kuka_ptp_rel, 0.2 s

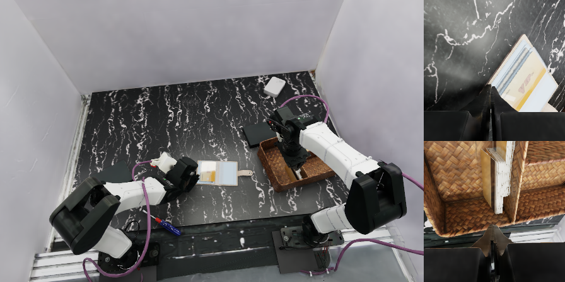R joints 17 79 60 -66 14 2, 215 -282 118, 15 -22 -96, 22 -94 25, 0. L joints -47 88 34 1 -22 -84, 257 71 20, 64 -16 -75, 49 -66 57, 0. Camera -143 26 891, 54 -4 -84, -10 -99 -2

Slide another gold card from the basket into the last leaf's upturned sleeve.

L: PTP_REL {A1 0.01, A2 0.35, A3 0.22, A4 -0.39, A5 0.16, A6 0.27}
